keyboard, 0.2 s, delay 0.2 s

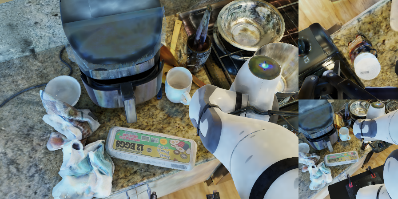R 239 926 343, 0 100 0, -97 0 24, 86. Camera 1070, 0 91 42, 100 0 0

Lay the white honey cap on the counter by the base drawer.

-
